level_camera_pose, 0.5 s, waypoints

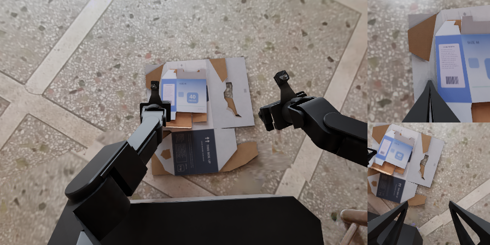R 286 720 214, -13 94 32, 93 0 38, 83. L -64 924 289, -1 84 55, 100 0 0, 0. Camera 950, 3 97 24, 100 -4 0
R571680304487594532593500538083 L484731322499584555600500500000

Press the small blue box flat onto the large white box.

L488731322499584555600501500001
